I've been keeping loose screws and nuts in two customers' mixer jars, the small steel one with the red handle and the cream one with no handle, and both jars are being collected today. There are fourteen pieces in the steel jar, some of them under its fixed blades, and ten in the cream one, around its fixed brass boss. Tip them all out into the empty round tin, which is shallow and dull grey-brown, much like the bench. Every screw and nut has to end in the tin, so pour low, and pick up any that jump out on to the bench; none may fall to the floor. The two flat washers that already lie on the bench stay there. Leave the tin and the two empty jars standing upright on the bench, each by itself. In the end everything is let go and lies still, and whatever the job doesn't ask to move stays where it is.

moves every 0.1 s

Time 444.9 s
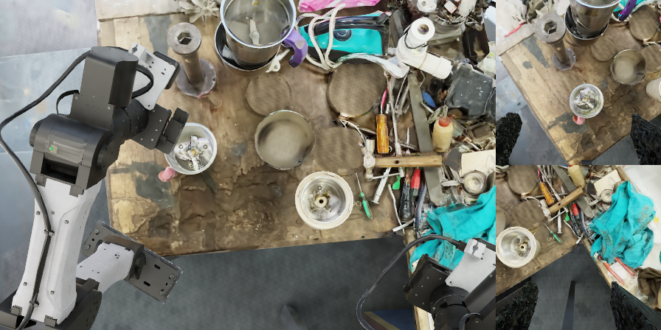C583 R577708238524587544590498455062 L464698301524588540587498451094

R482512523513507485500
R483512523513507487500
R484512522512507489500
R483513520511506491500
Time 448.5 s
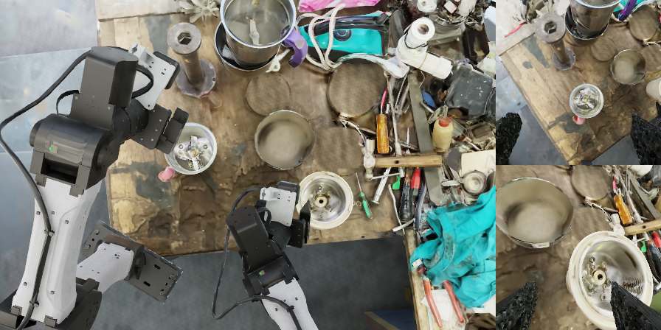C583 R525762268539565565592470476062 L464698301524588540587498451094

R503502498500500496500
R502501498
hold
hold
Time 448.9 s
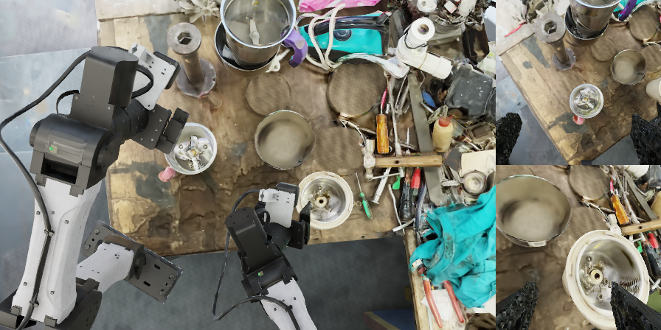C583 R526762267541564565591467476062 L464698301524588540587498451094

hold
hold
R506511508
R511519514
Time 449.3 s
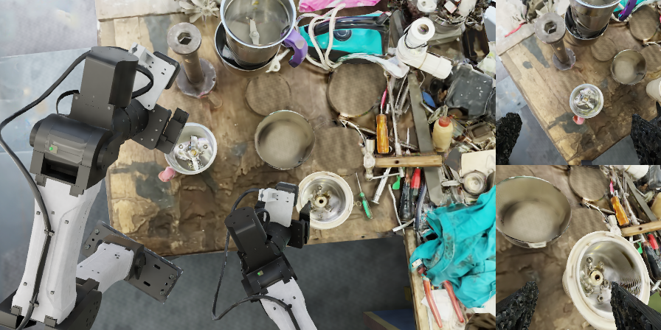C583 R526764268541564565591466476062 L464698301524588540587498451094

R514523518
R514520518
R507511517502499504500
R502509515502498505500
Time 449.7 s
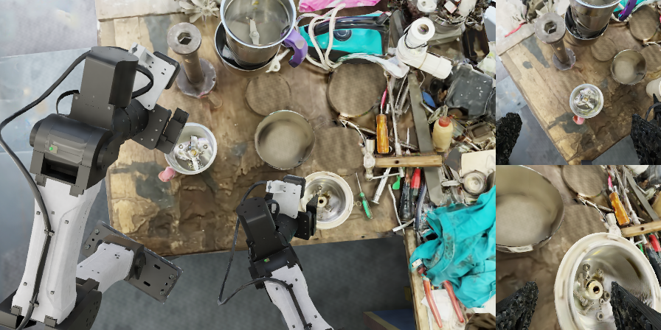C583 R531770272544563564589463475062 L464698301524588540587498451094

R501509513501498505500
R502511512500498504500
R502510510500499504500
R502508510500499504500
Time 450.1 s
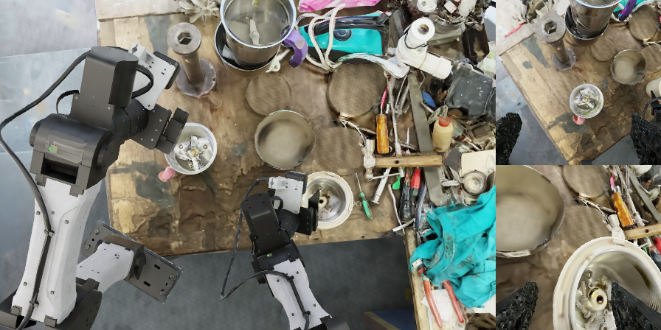C583 R532773274544563564589463475062 L464698301524588540587498451094

R502507510501499505500
R502507511501499505500
R501507510500499505500
R499505508500498505500
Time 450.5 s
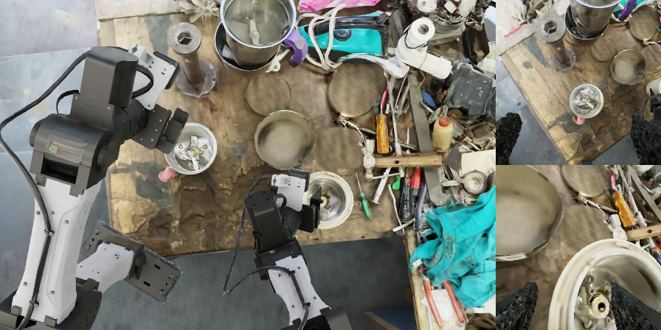C583 R533775275544563564589463475062 L464698301524588540587498451094

R498502507500498505500
R497500507501499505500
R498500506501499504500
R498500506501499504500
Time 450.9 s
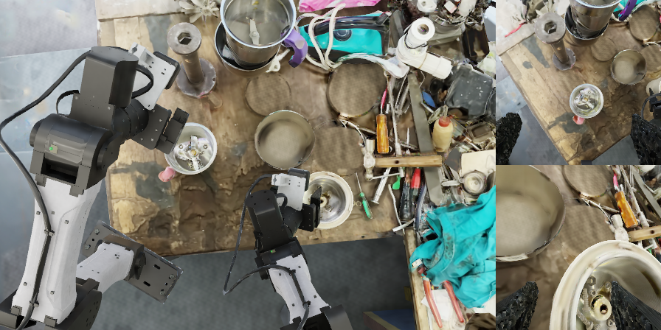C583 R533775276543563564590464475062 L464698301524588540587498451094

R498500506500499504500
R498500504
R498499504
R498498503
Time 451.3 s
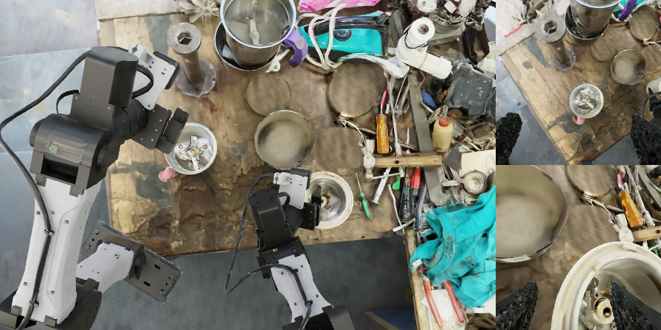C583 R533775276540565565591467476062 L464698301524588540587498451094

R499498503
hold
hold
hold
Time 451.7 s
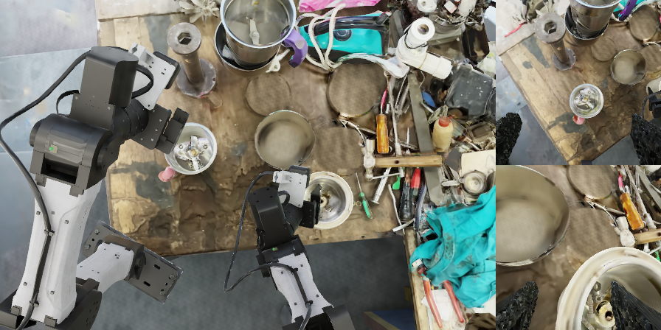C583 R533775277540565565592468476062 L464698301524588540587498451094

hold
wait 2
R501501499500500499460
R501501499500500499460
R501500499500501499460
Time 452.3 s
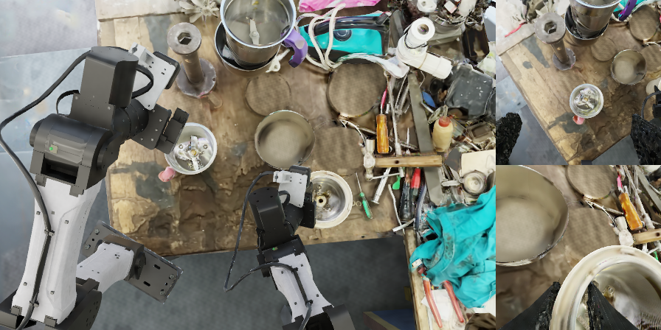C583 R533775277540564565591467476025 L464698301524588540587498451094

R499501499500500500475
R499501499500500500476
R499501499500500500476
R502485504503501498490
R504469509507502496490
R502454504503501498490
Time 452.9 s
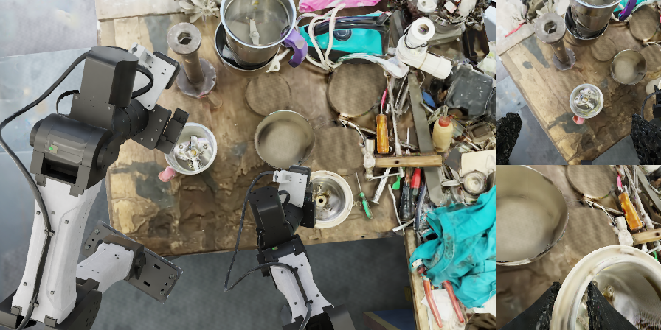C583 R533775277541565564591466477024 L464698301524588540587498451094

R499438499500500501490
R499441500
R499450505506501501490
R501468505506502500490
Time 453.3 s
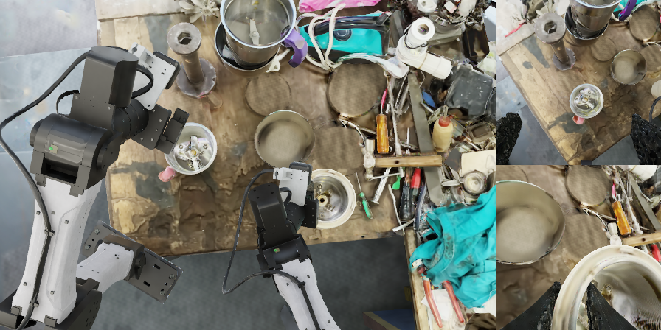C583 R532765276539568562592466479023 L464698301524588540587498451094

R503479502505502499490
R502478504506502499490
R501475508508502500490
R501475508508502500490
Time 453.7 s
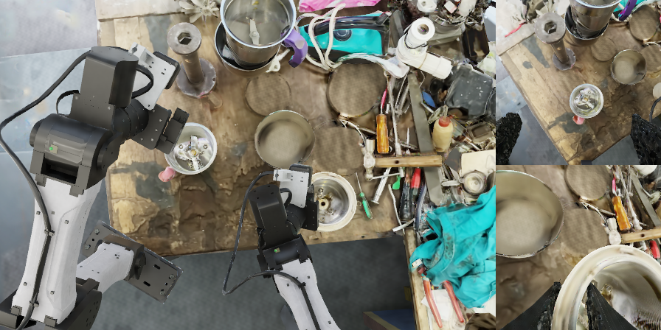C583 R532765275539569561592465480023 L464698301524588540587498451094

R501477508508502500490
R501483507507502500490
R502491505504502499490
R503497503
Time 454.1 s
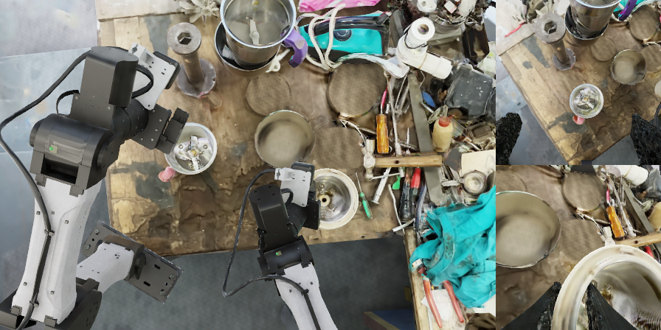C583 R533760276540566564592467477023 L464698301524588540587498451094

R502498503
R500499502
R499500502
R499500502
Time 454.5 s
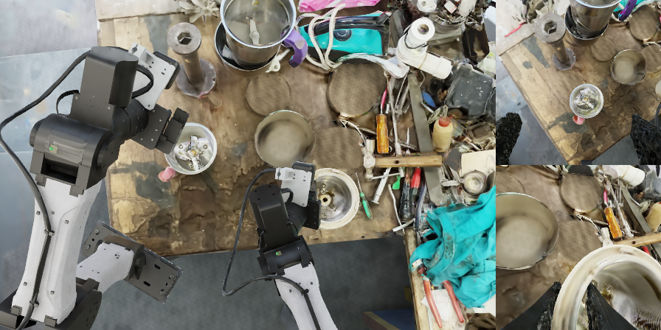C583 R533759277541565564591467476023 L464698301524588540587498451094

hold
hold
hold
hold
hold
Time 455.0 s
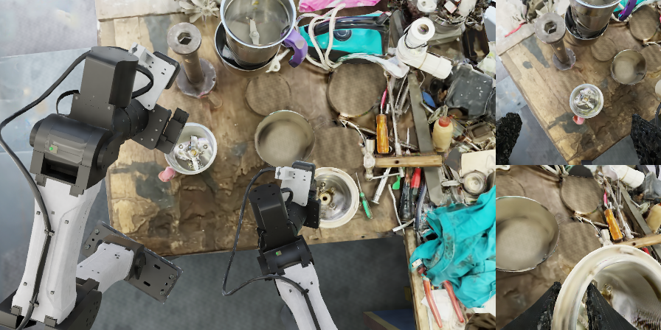C583 R533759277541565565591467476023 L464698301524588540587498451094

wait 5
R496501501496501504490
R491500502492502509490
R484499502487503514490
R479505497482503519490
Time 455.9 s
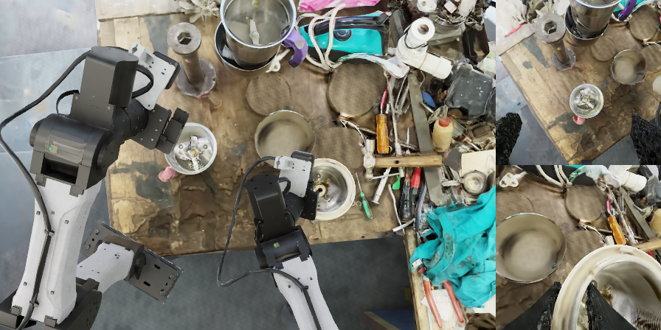C583 R529753282537567564593475473023 L464698301524588540587498451094

R475509496478504522490
R472510495477505524490
R469508498478505526490
R467506500481505527490
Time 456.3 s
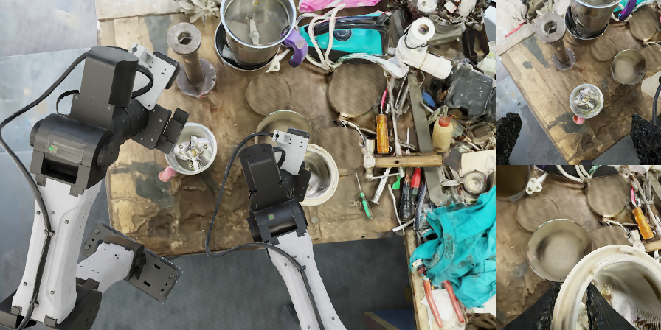C583 R521748289524579556595492470023 L464698301524588540587498451094

R474509495483503522490
R472511497483503523490
R469511499483503525490
R473512497484502521490
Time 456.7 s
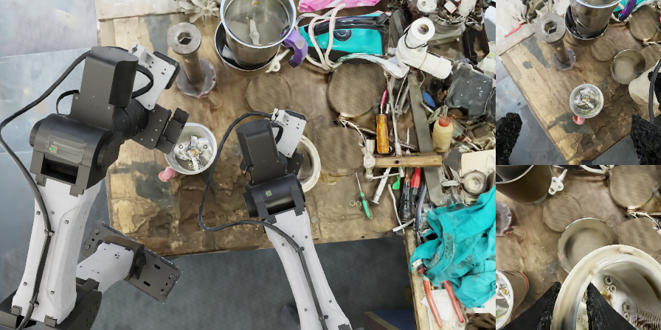C583 R514746295511585551594508466023 L464698301524588540587498451094

R470509499485502524490
R466508500485502527490
R463506505485503531490
R460505507485503533490
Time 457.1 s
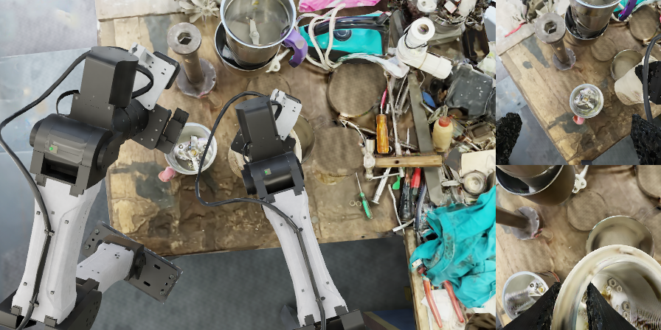C583 R506743302496588548589525462023 L464698301524588540587498451094

R465502507485502533490
R469500506486501531490
R475499503487500528490
R479502495488499522490
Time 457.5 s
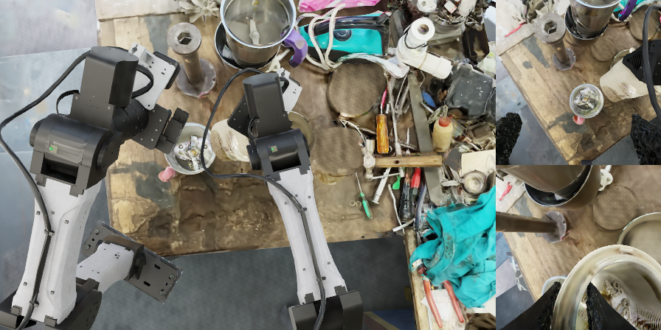C583 R501740310481586547581541458023 L464698301524588540587498451094

R484504492488498521490
R488505491489498520490
R490505493489498520490
R492504494490498519490
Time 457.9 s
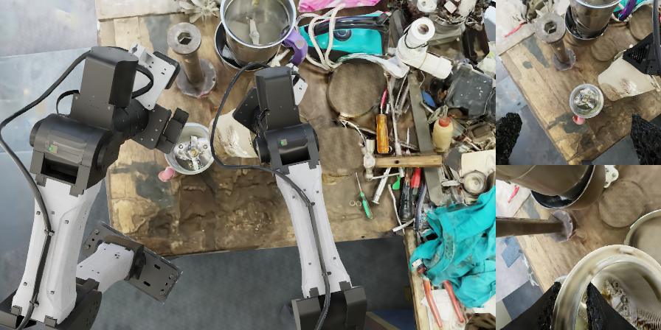C583 R503740311475585546576547455023 L464698301524588540587498451094

R490502494491497518490
R488502493492496518490
R486502493492496518490
R486502493492496518490
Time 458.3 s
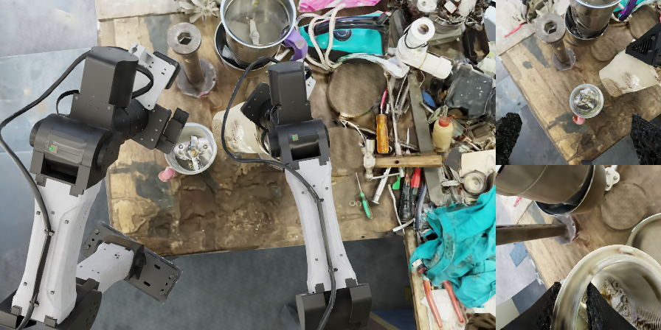C583 R505739313471584546573551454023 L464698301524588540587498451094

R485503492492496517490
R484503490492495515490
R483503489492495514490
R482504488492495514490
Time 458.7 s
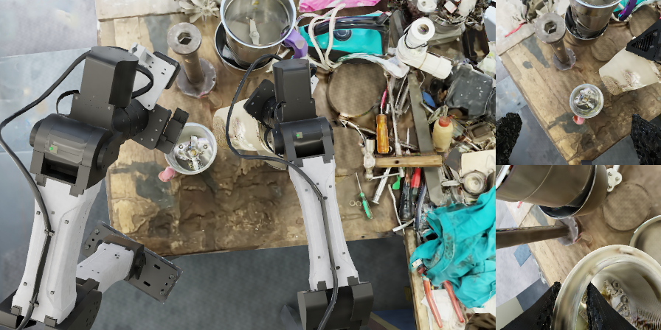C583 R505738314469583546571553454023 L464698301524588540587498451094

R482505488492495514490
R482505487492495513490
R483505488492495512490
R485503489494495511490
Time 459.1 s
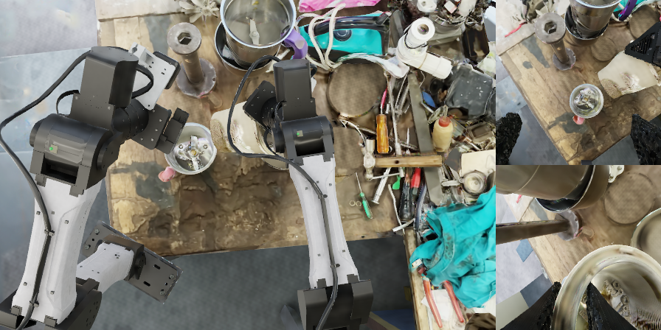C583 R504740313465584542570553452023 L464698301524588540587498451094

R487500492496496510490
R489496494498496508490
R490496496499497506490
R492497496499498504490
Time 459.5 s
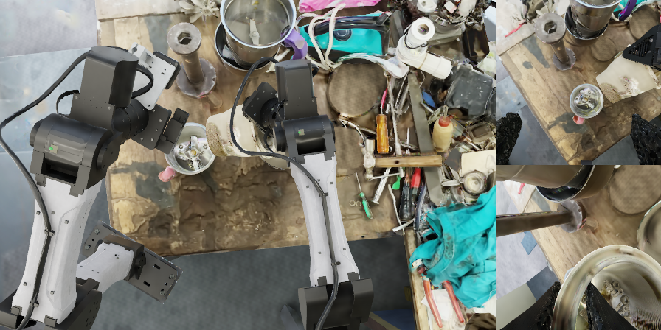C583 R502740312459582540567556452023 L464698301524588540587498451094

R495498497
R497499498
R498499499
hold
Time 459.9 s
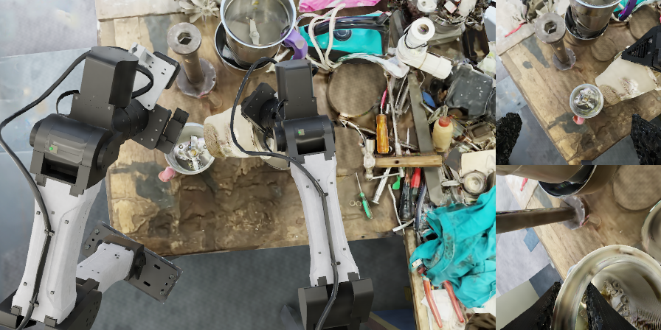C583 R501740311457582539567557452023 L464698301524588540587498451094

hold
hold
hold
R499502502501499507490
R499506504501498515490
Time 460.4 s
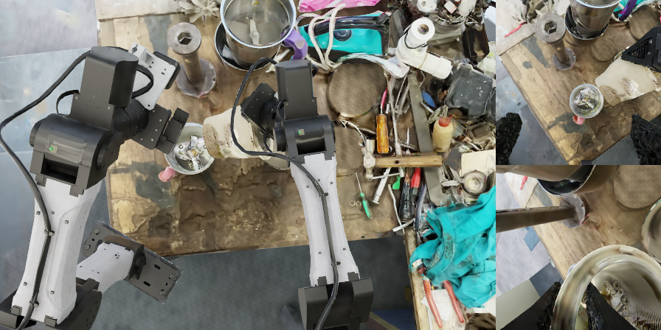C583 R500740311455581538565559452023 L464698301524588540587498451094

R500512505501497521490
R503514507501497525490
R506515508502498526490
R505518507502497528490
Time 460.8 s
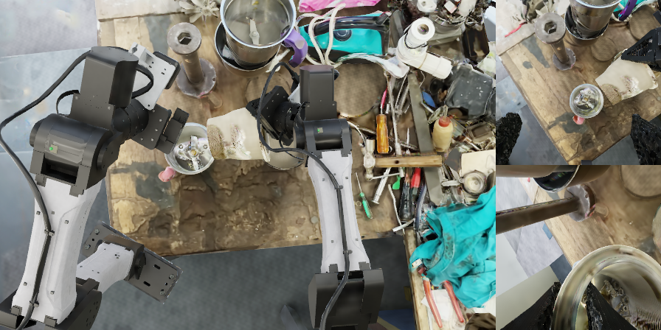C583 R503746311440571536552569450023 L464698301524588540587498451094

R506524503499497528490
R507529499497496529490
R509528498496496529490
R510525496495496530490
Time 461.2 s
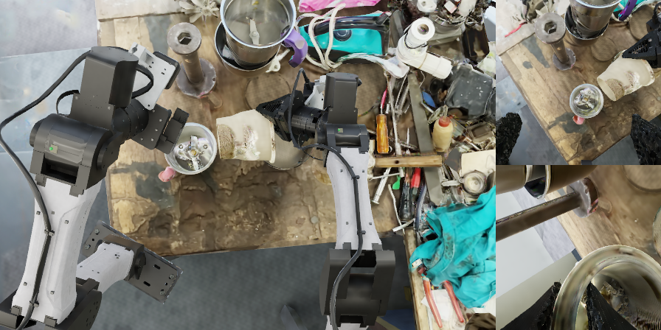C583 R507756312425556534535578447023 L464698301524588540587498451094

R511518496496496531490
R511514495497496532490
R514511496498496532490
R515509497499496532490
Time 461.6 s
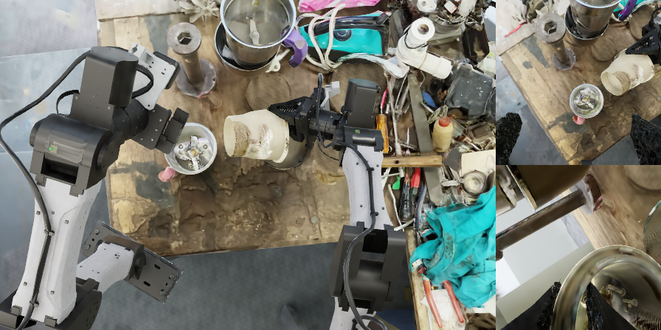C583 R513762314413537533514582445023 L464698301524588540587498451094

R511505496500496526490
R508505494499496521490
R506504493498496517490
R505506493497497515490
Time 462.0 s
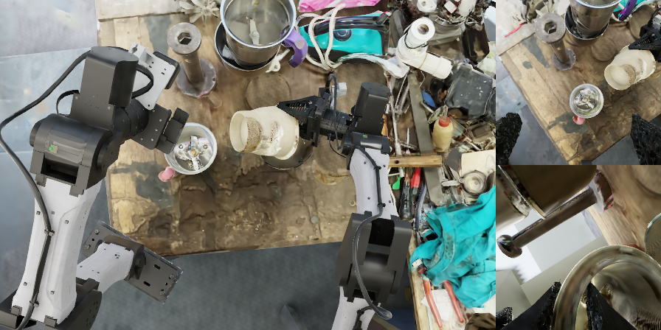C583 R516763316409523534501584446023 L464698301524588540587498451094

R506510491496497513490
R507513490495498511490
R507514491495498510490
R506513491495498510490
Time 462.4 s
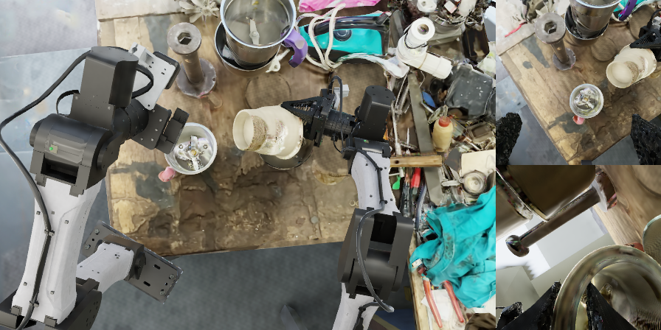C583 R518764316408517535494583445023 L464698301524588540587498451094

R506513491495498509490
R505513491496498508490
R504511490496498506490
R502510490497498505490
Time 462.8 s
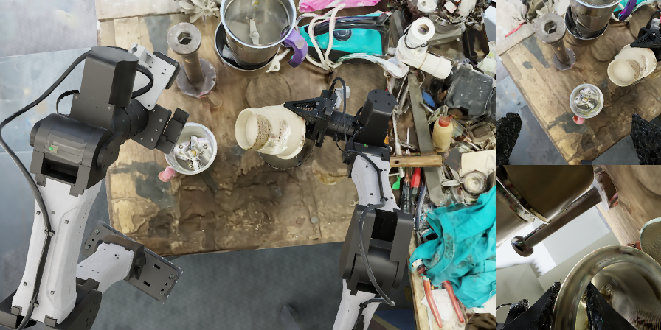C583 R519765316407513535490582444023 L464698301524588540587498451094

R501509490497497504490
R501510490497498504490
R501511490496498503490
R501512491496498503490
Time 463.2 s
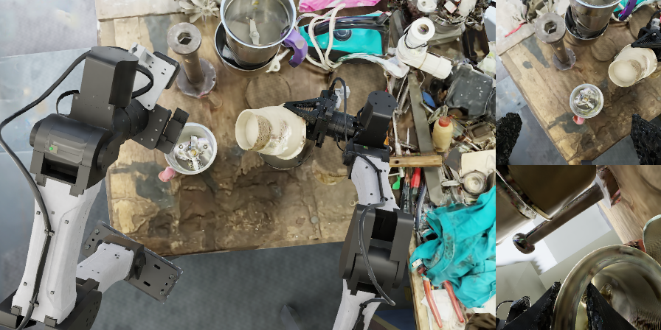C583 R519765316407511534489582444023 L464698301524588540587498451094

R501512492496498502490
R501510494497499502490
R501506496
R500502498
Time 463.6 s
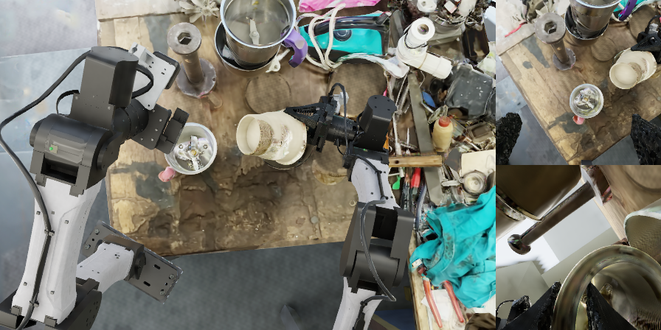C583 R520768314406510533488580441023 L464698301524588540587498451094

R500498500
R500497501
R500497501
R500497501
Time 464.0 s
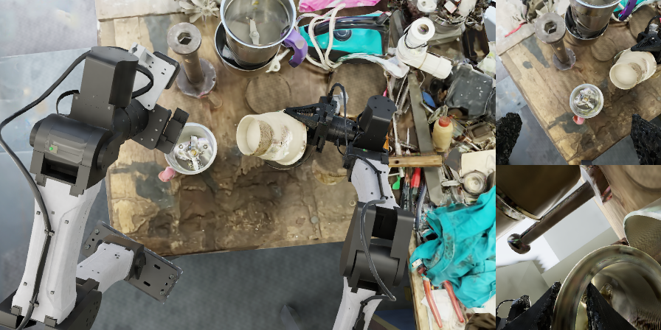C583 R520768313406510533488580441023 L464698301524588540587498451094

R500498501
R500498501
R500498501
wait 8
R494496495497500492490
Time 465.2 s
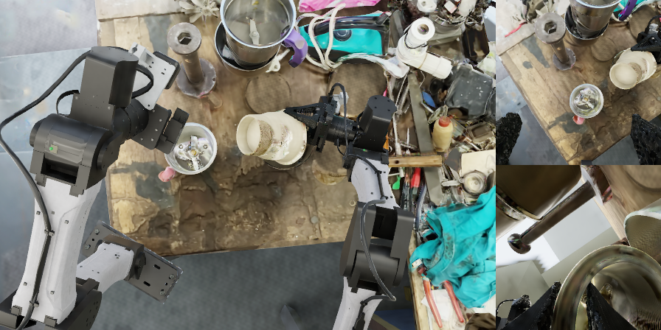C583 R520769313406510532488580441023 L464698301524588540587498451094

R489494490495499485490
R486488490497499477490
R484476492501499472490
R480466492506497470490
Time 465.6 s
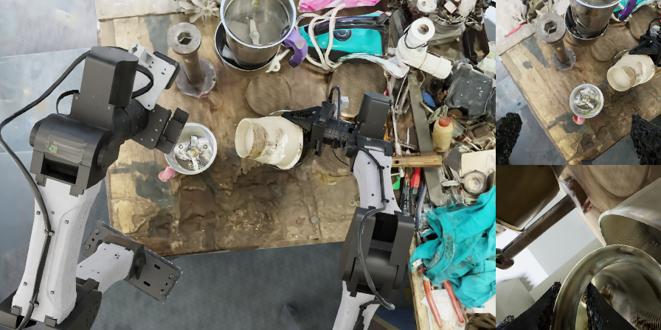C583 R518771311410529533502577436023 L464698301524588540587498451094

R478461494508495470490
R480462496508495470490
R483464497508496470490
R485464496507497470490
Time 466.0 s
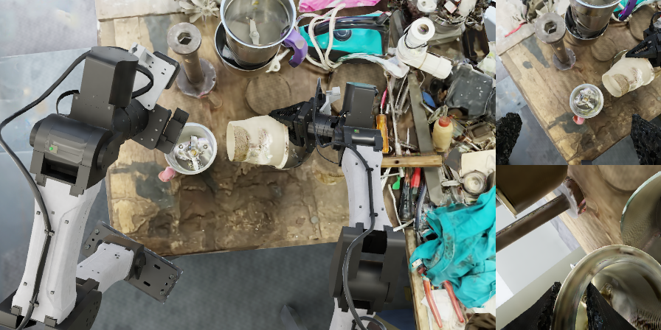C583 R512764311419550531525576440023 L464698301524588540587498451094

R487462495506498470490
R488458496507498469490
R489455496507498469490
R491453496508498468490
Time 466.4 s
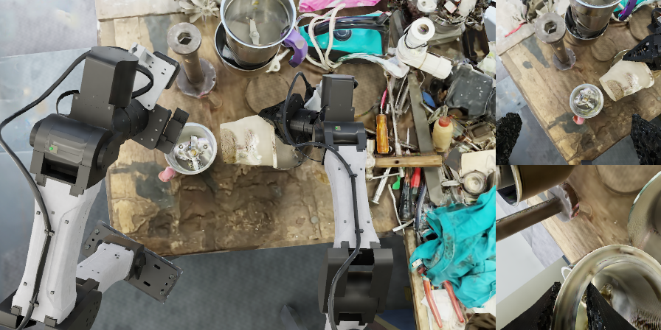C583 R508758310435569531545568442023 L464698301524588540587498451094

R493454496508498468490
R496456496508498468490
R498459497508498467490
R502462497510497467490
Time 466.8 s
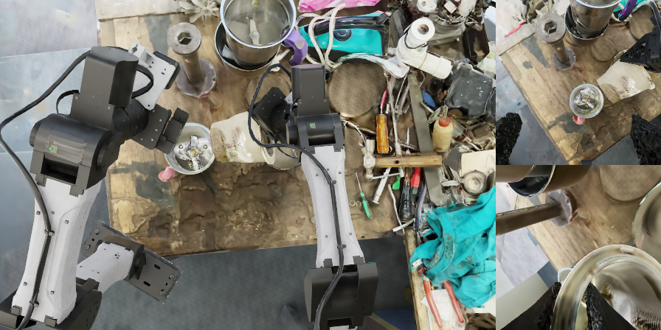C583 R503750311453582533562557446023 L464698301524588540587498451094

R505465498512497467490
R509471500514497467490
R513472503517497468490
R518467504519497467490
